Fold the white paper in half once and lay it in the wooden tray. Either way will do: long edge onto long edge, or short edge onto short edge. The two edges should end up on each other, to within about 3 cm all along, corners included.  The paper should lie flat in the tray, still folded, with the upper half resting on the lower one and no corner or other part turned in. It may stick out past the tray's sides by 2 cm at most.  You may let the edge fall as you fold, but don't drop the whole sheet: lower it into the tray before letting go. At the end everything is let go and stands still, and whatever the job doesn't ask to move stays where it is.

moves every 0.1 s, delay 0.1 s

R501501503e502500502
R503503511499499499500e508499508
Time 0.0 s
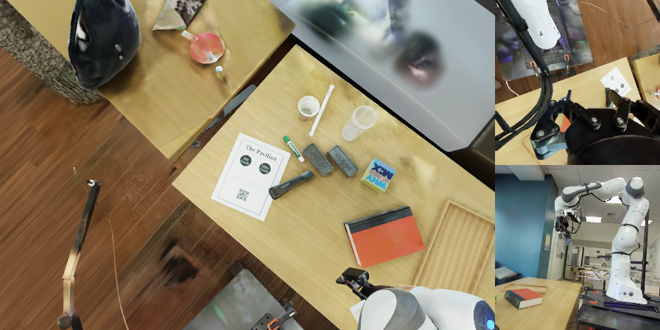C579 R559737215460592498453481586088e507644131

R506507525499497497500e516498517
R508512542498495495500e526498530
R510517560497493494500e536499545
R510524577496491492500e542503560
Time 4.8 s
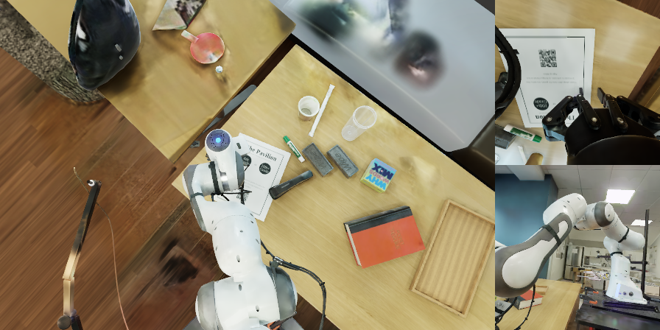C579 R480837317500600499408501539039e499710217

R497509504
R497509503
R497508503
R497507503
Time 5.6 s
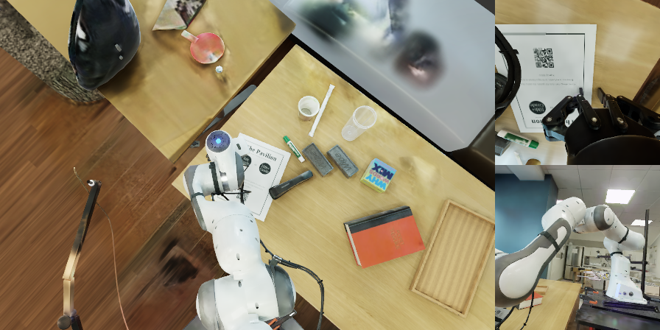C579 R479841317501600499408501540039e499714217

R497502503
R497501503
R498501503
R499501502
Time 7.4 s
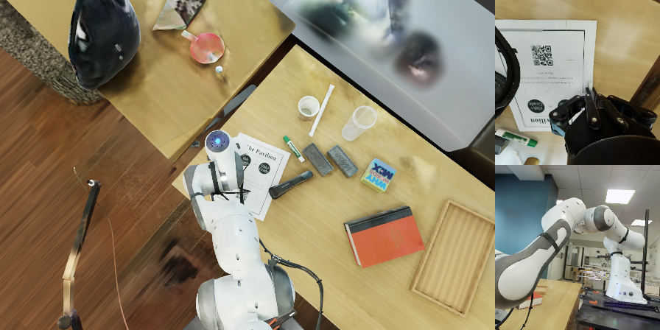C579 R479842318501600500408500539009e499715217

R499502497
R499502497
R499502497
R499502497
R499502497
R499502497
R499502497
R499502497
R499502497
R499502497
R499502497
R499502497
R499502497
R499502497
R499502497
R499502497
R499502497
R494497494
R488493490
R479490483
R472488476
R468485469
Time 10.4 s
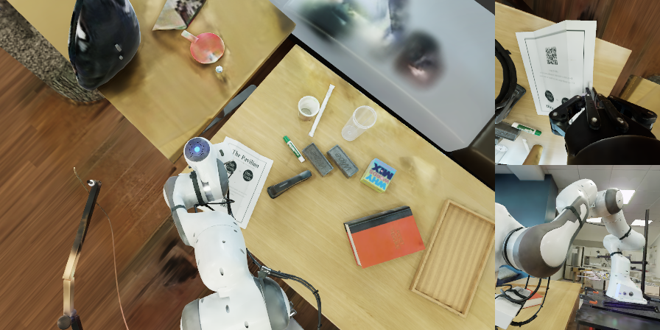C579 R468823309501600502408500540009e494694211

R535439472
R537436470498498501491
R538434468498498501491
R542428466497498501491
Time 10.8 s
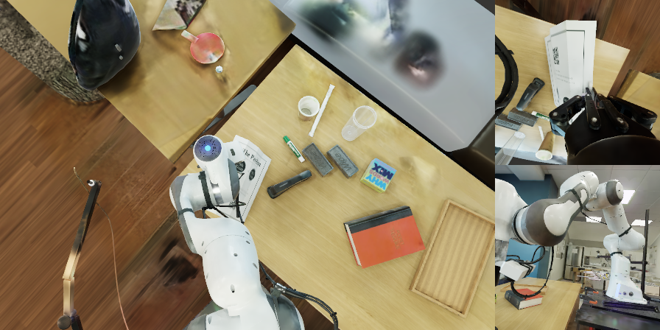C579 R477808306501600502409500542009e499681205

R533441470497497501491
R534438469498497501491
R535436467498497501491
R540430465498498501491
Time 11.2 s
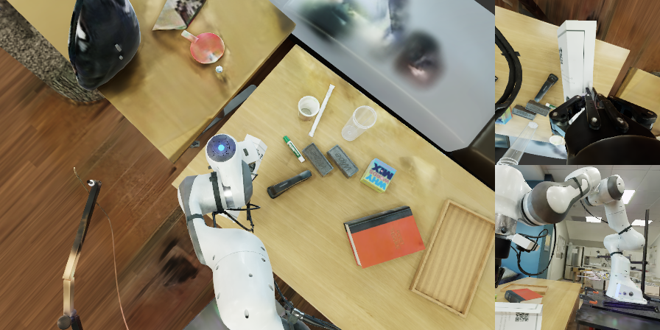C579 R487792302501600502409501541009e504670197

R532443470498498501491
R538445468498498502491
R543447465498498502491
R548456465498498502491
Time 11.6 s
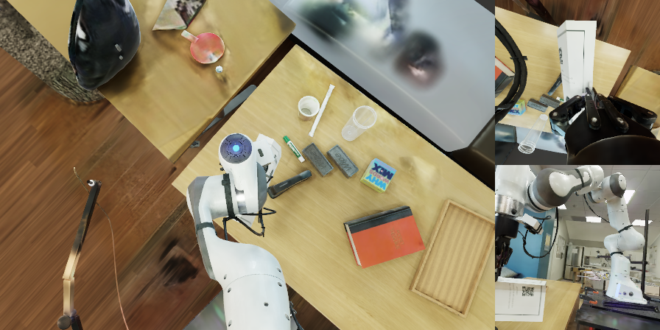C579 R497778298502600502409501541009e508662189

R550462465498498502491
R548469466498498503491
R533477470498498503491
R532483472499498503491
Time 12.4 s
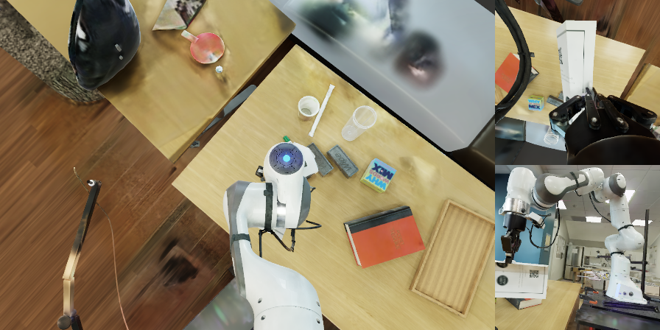C579 R523769288502600500409502542009e514655179

R535488476500498503491
R540489474501498502491
R531489477501498502491
R533489477501498503491
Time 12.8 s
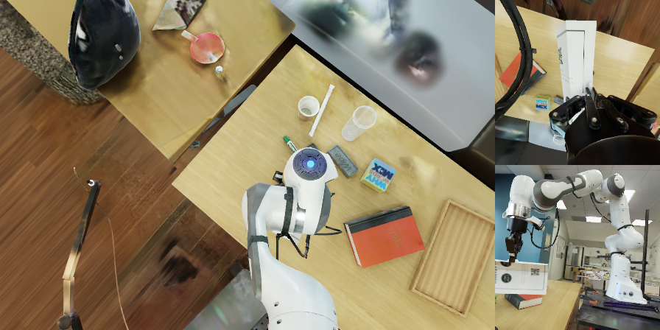C579 R535769284502600499410503543009e517654177

R534489478502498503491
R540489477502498503491
R532489480502498503491
R532490480502499502491
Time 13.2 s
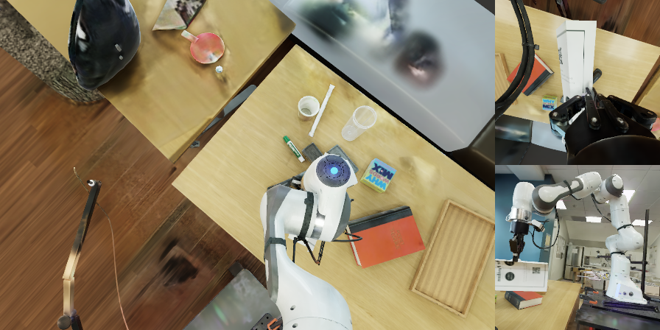C579 R546769280502600498410503543009e519653175

R533490480502499502491
R538491479502498502491
R530490482503498502491
R532490481503498503491
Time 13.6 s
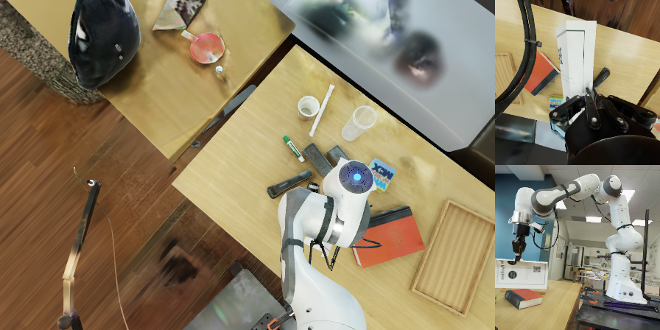C579 R557769277502600497410503544009e522653174

R534490481503498503491
R539491480503498503491
R531491483503498502491
R532491484503498502491
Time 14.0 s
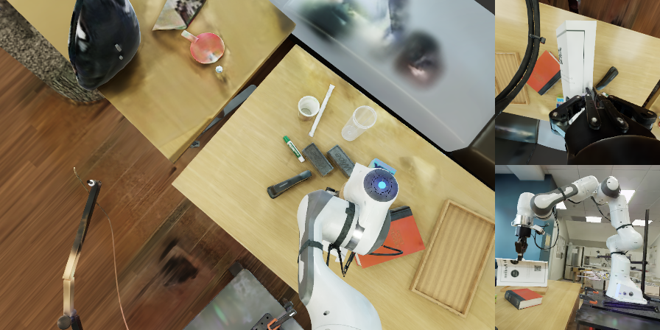C579 R569769272502600497410503544009e525653174

R533492485503498502491
R539492484503499502491
R532492488503499502491
R534493489503498502491
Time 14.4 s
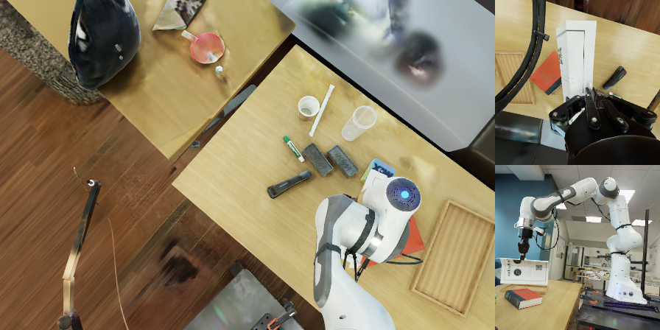C579 R579768268502600497410503544009e527653173

R537493491503498502491
R543494490503498502491
R535494493502498502491
R537495492502498502491
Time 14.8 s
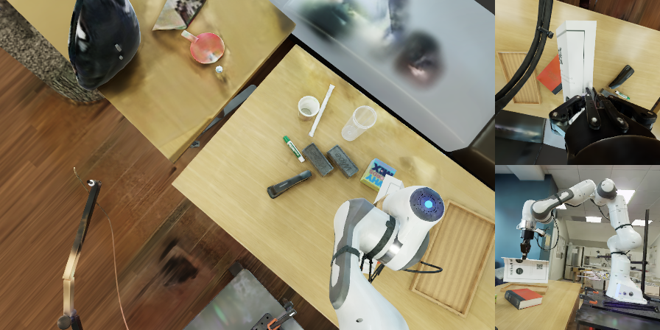C579 R590768264502600498411502545009e530654173

R538495492502498502491
R543494490
R535494492
R536493491
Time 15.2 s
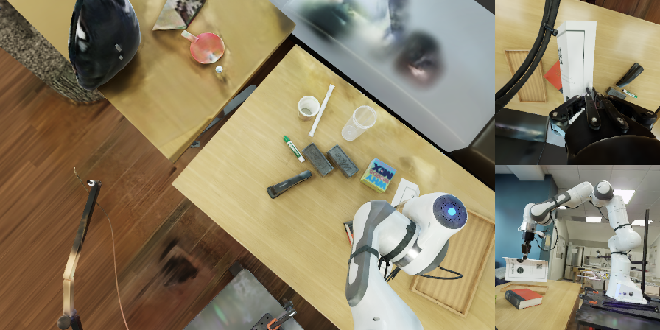C579 R602769261502600499411502545009e533655174

R537493490501499503491
R542493488501499503491
R534493490501499503491
R535493489501499503491
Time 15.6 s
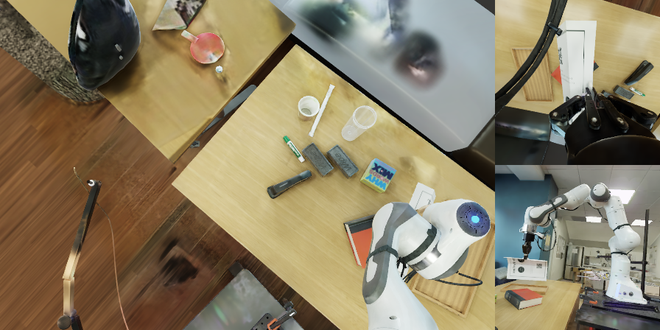C579 R613769258503600499411503546009e537657176

R537493489500498503491
R542492488500498503491
R534492490501498503491
R536493490501498503491
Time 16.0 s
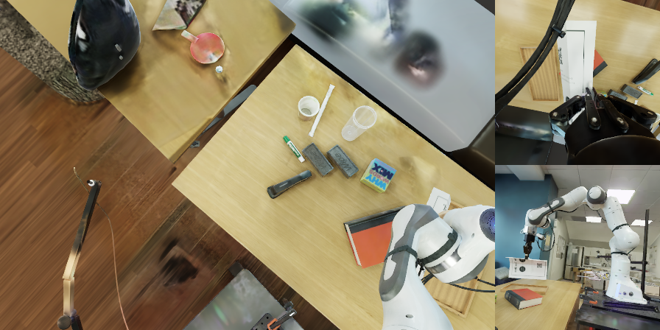C579 R624769254503600499411503546009e541660177

R538493489501498503491
R543493488501499503491
R535492490501499503491
R537492490501498503491
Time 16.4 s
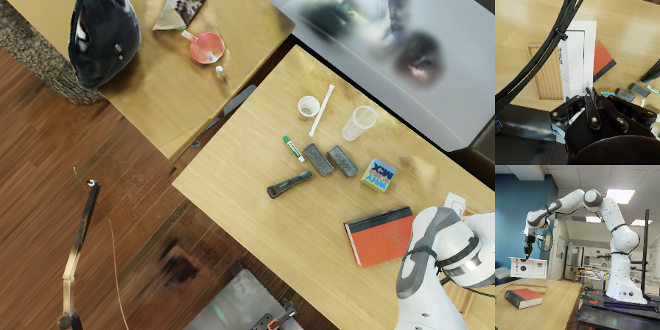C579 R635770251503600499412503547009e546664179

R539492490501498503491
R542492490502498503491
R536492491502498503491
R533492492502498503491
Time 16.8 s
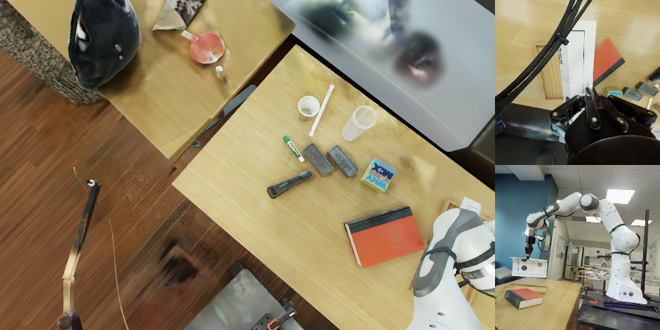C579 R646770247503600498412503547009e552668181

R528492493502498503491
R525491495502498503491
R522491495502498503491
R519491495502498503491
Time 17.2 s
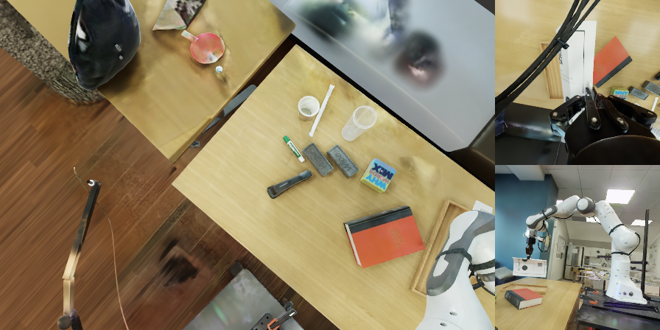C579 R654771245502600498412503547009e556672181

R516490496502498503491
R514490496502498503491
R513490497502498503491
R512490496502499502491
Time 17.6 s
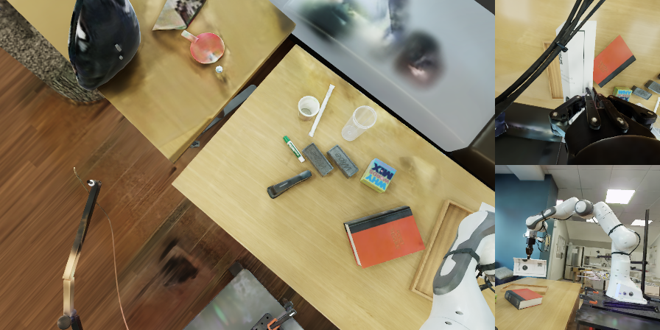C579 R658771244502600498412503547009e559675182

R512490496502499502491
R510489496502498503491
R507489497502498503491
R505489497502498503491
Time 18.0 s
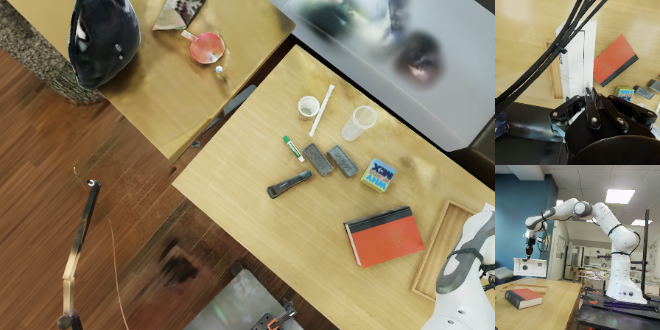C579 R661771243502600498412503548009e560676182

R503489498502498502491
R502489498503498502491
R502489498503498502491
R502490497502499502491
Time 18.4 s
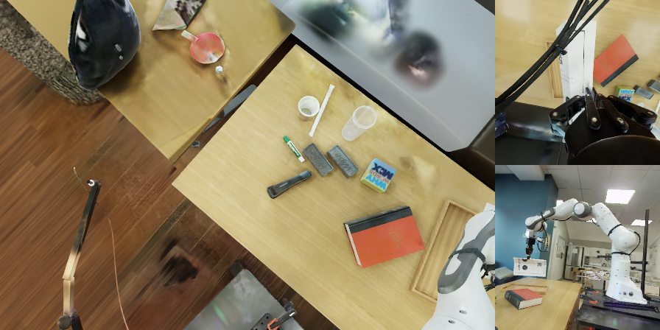C579 R661771244502600498412502547009e561677182

R501492497
R499495499
R498498500
R497500501
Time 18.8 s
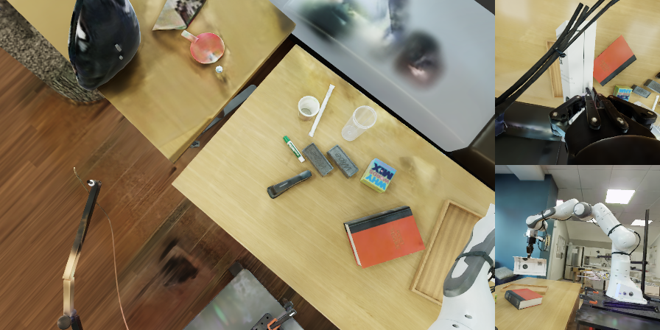C579 R663768243500600500411501546009e562677182

R497500501
R498500500
hold
hold
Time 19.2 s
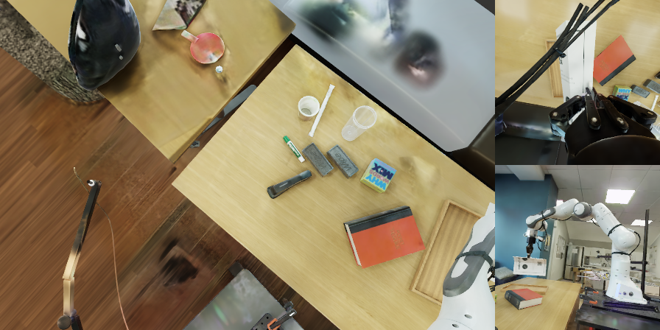C579 R662768243500600500411500546009e562677182

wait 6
R495514501
R491529503
R489540505
R490547508
R492551510
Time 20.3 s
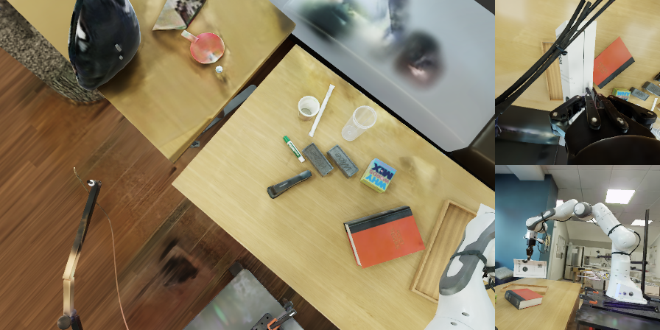C579 R658775243498600499411498546009e561677182

R493551511
R503552507501501497491
R512551503501501497491
R518546500501501497491
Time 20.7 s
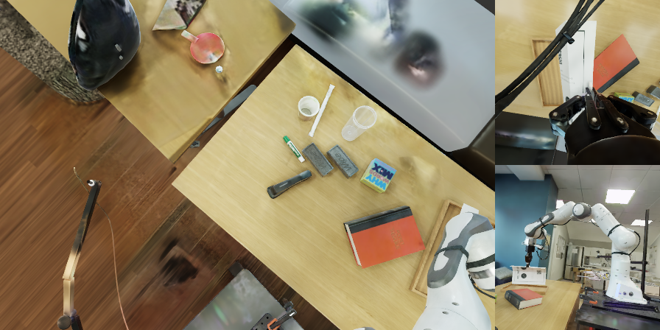C579 R655789244497600499411498545009e562680184

R528542496501501497491
R536538493501500497491
R543536493502499497491
R547536493502499496491
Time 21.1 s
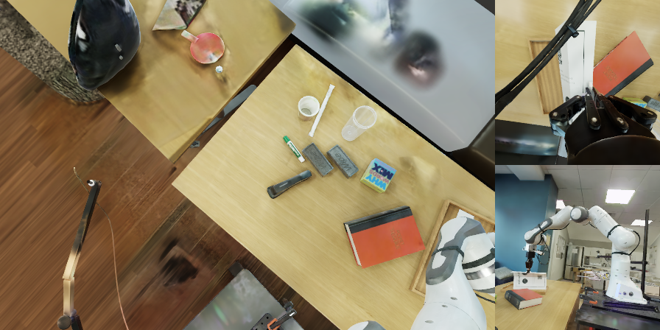C579 R658800240497600498412498547009e566686185

R548539494502499496491
R547540495502498496491
R539546500502498497491
R531550505502498497491
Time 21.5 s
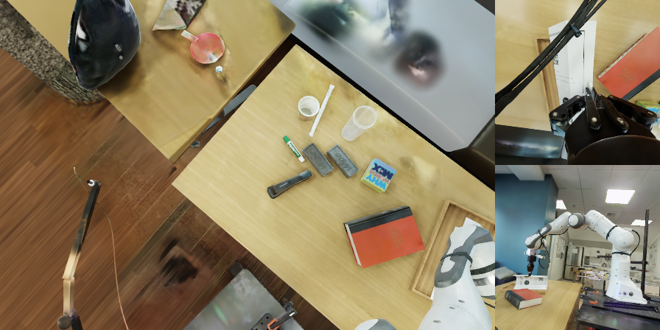C579 R668809234497600498412499548009e572695184

R524551508502498497491
R519540511502498496491
R515535512502498496491
R513530512502498496491
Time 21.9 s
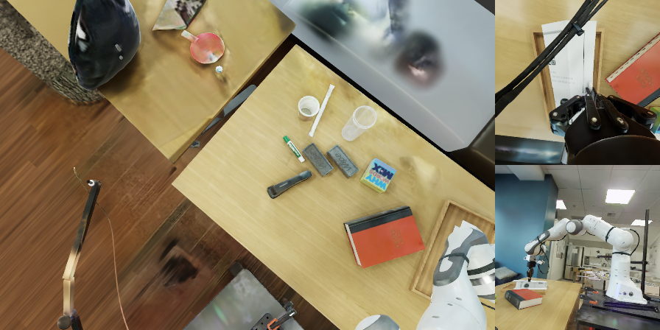C579 R671821233497600498412498548009e576705184

R511527512502498497491
R511525510502499497491
R511523509502499497491
R511521509502499496491
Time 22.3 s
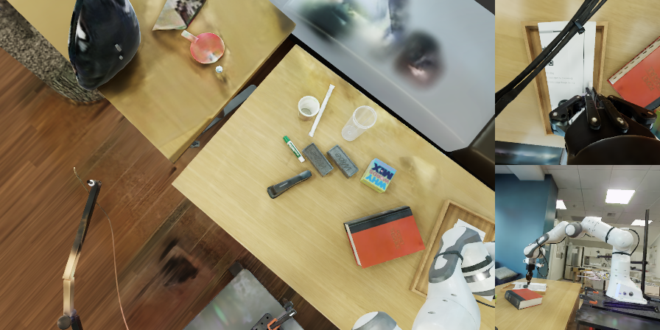C579 R671826234497600498412498547009e577709185

R511519509502499496491
R511518509502499496491
R510518508501499497491
R510518508501499497491
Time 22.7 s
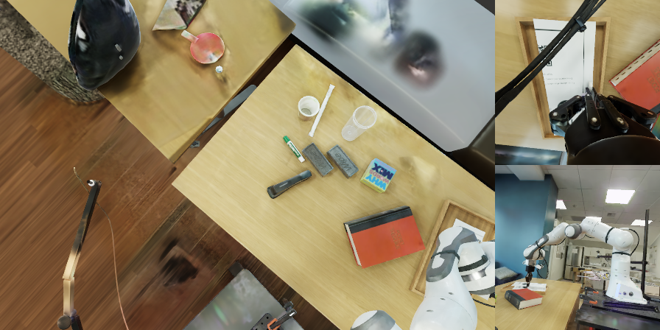C579 R671830235497600499412498547009e578711185

R511515508502499497491
R511513507502499497491
R511510507502499497491
R511509507502499497491
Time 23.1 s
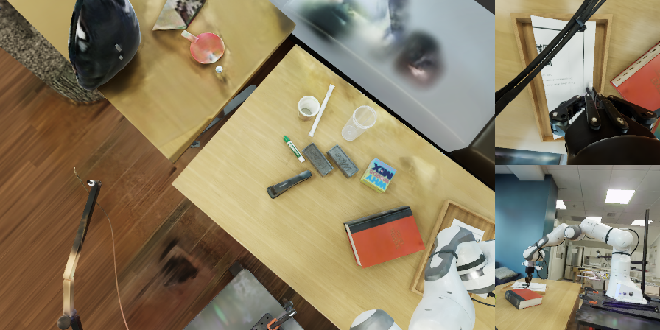C579 R671832235497600499412498547009e578713185

R510508507501499497491
R510509507501499497491
R509508506501499497491
R507507504
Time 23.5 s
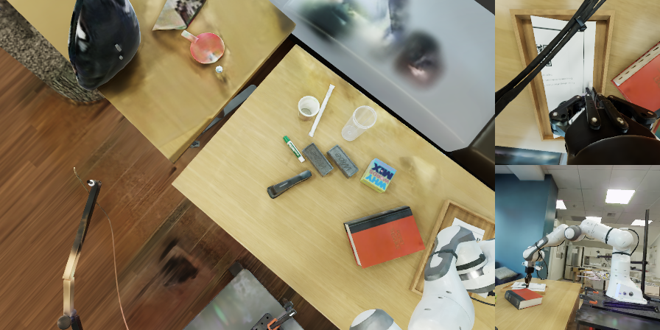C579 R672833236498600499411499546009e578715185

R505503502
R503500500
R502498499
R500497499
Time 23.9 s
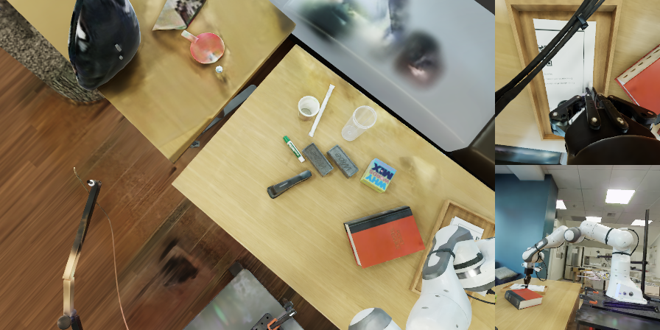C579 R673835237500600500411500546009e579718185

R499498498
R498499498
R498499498
R498499498
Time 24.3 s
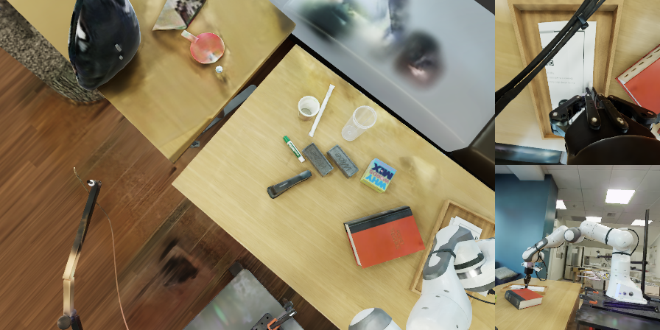C579 R674834237500600500411500546009e579718185

R497499499
R497499499
R497499499
R497499499
R497498499500500500514
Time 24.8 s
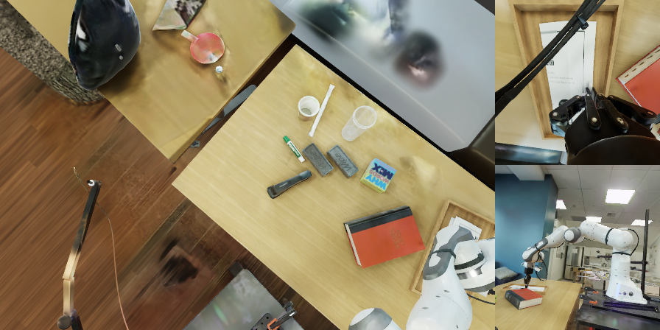C579 R674834237500600500411500546009e579718185

R497497499500500500513
R498492499500500500531
R498486499500500500522
R499467499500500500534
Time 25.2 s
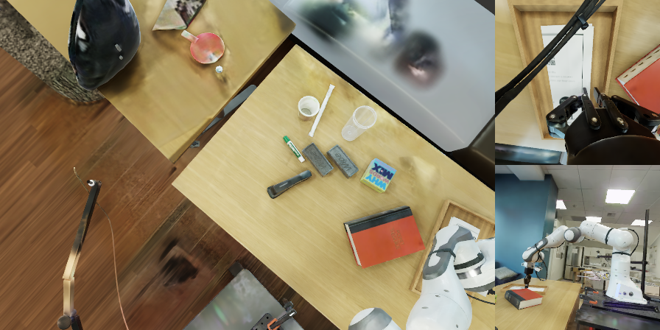C579 R674834237500600500411500546025e578717185

R498451499500500500528
R496437498500500501535
R493430496499500502526
R490429494498500503532
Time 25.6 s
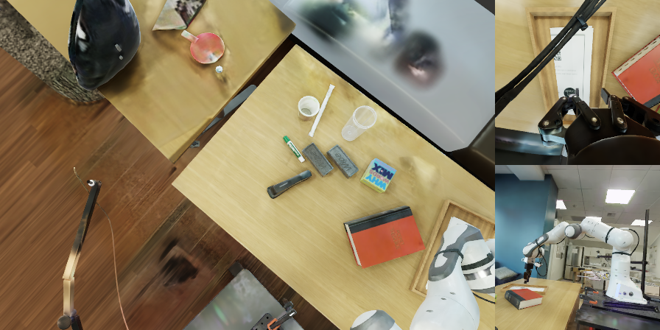C579 R676822238502600501411501546060e577709185

R489430493498500503523
R489453492498500503514
R490474491497500502500
R491492491497500502500
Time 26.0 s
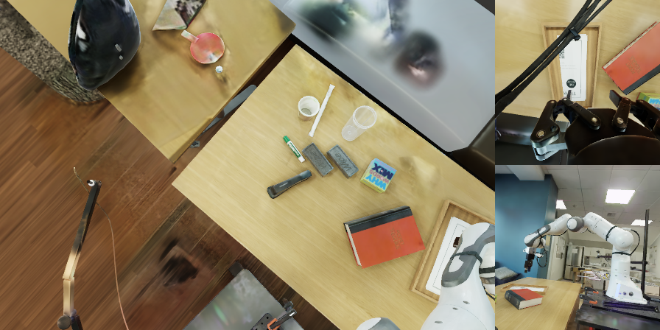C579 R676802239501600503411500547088e574698184

R492502491496499501500
R494503493496499501500
R496500494497499501500
R498498496
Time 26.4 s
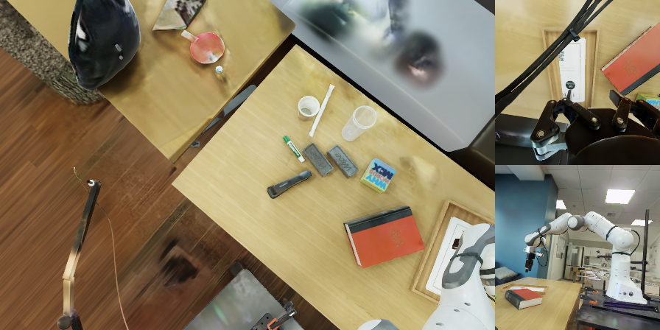C579 R674802237500600501411499546088e574696183

R499497497
R499497498
R499497499
hold
